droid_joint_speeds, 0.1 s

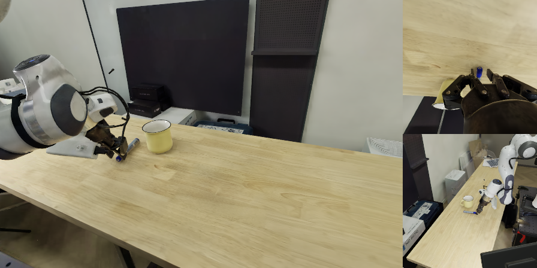R joints 32 44 -18 -140 -11 206 28, 513 129 25, 40 3 -92, -9 100 0, 45. Camera 87 -340 391, 81 33 -48, 34 -94 -7

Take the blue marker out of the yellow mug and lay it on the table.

[0.12, -0.62, -0.11, -0.38, 0.02, -0.25, -0.12, 0.49]
